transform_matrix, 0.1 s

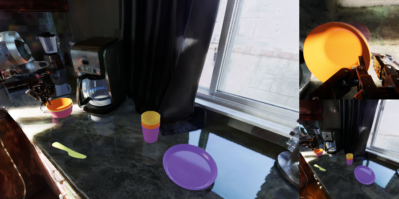R 421 466 70, 15 -15 -98, -69 69 -21, 21. Camera 209 -399 480, 68 56 -47, 64 -77 1
matrix: -0.708 -0.690 0.150 0.421 -0.706 0.692 -0.152 0.466 0.001 -0.213 -0.977 0.070; gripper: 0.021

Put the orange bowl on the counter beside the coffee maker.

matrix: -0.708 -0.690 0.150 0.420 -0.706 0.692 -0.153 0.465 0.002 -0.214 -0.977 0.072; gripper: 0.022
